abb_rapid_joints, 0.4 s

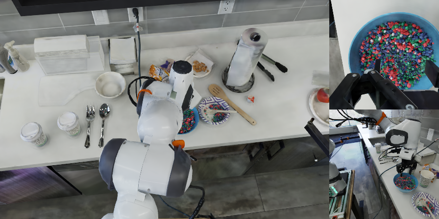R joints -14 9 -2 -127 0 137 71, 527 -143 110, -1 0 -100, 100 6 -1, 68. Camera -56 -68 1268, 46 -1 -89, 0 -100 1
MoveAbsJ [-13.6,9.3,-1.6,-126.9,0.1,136.8,70.9], vmax, fine, tool0;
g_MoveTo 67.6;

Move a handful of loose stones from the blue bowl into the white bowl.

MoveAbsJ [-12.5,15.9,-1.4,-128.1,0.3,145.1,72.3], vmax, fine, tool0;
g_MoveTo 68.3;
